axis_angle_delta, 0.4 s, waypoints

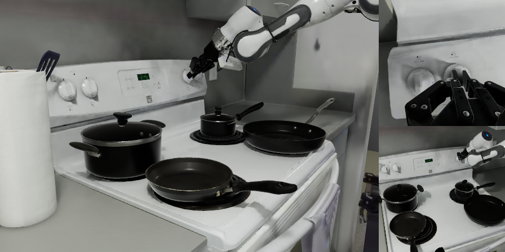R 858 -9 218, 73 0 -69, 14 98 14, 14. Camera 211 1130 335, 48 -84 -24, -87 -50 0

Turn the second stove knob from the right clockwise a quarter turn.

position: -0.4 0.0 -1.4; rotation: 0.96 -0.09 -0.26 24.2; gripper: 0.0
